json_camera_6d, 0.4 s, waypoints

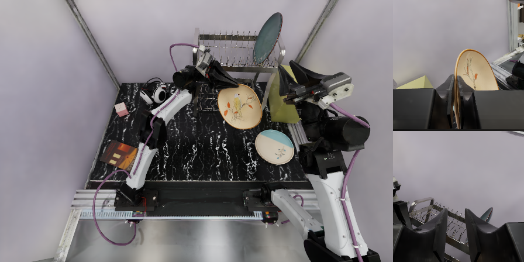R 237 -166 428, -40 -91 -8, 90 -38 -19, 25. L 142 -177 610, 85 25 -46, -37 91 -19, 5. Camera 853, -1 -51 -86
{"right": {"position": [0.237, -0.166, 0.428], "rotation": [-0.140, 0.153, -0.978, 0.904, -0.383, -0.189], "gripper": 0.025}, "left": {"position": [0.142, -0.177, 0.610], "rotation": [-0.371, -0.335, -0.866, -0.368, 0.909, -0.194], "gripper": 0.005}}

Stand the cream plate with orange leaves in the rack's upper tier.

{"right": {"position": [0.221, -0.124, 0.477], "rotation": [-0.042, -0.009, -0.999, 0.850, -0.525, -0.031], "gripper": 0.026}, "left": {"position": [0.142, -0.185, 0.603], "rotation": [-0.404, -0.344, -0.847, -0.338, 0.917, -0.212], "gripper": 0.000}}
